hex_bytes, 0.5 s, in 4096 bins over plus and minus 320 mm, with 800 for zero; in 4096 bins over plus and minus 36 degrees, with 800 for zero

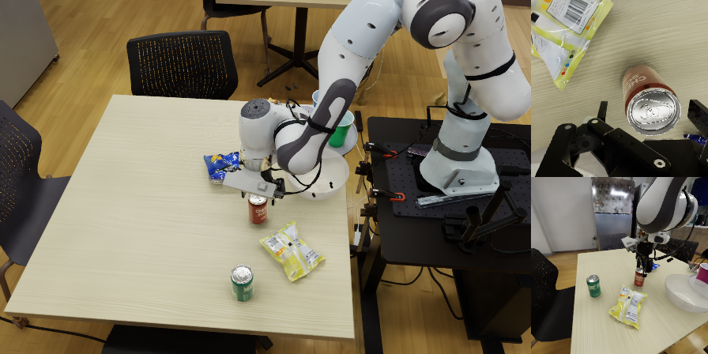R -16 983 784, 2 100 1, -95 2 31, 86. Camera 1077, 0 75 66, 100 0 0

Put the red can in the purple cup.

8017FC7F88047F07FF72B
